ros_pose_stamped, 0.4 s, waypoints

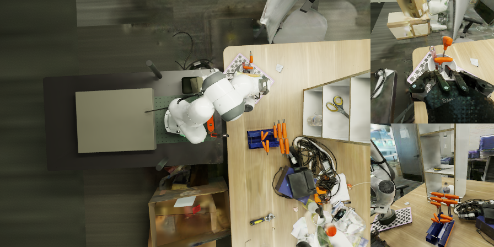R 359 296 125, 10 69 -72, 99 -14 1, 24. Camera 44 -2 1996, -4 -1 -100, 100 -1 -4
pose: {position: {x: 0.3593, y: 0.2962, z: 0.1246}, orientation: {x: -0.699, y: -0.610, z: -0.285, w: 0.242}}
gripper: {position: 0.0242}

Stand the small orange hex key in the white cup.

pose: {position: {x: 0.3515, y: 0.2525, z: 0.1974}, orientation: {x: -0.700, y: -0.608, z: -0.283, w: 0.246}}
gripper: {position: 0.0639}
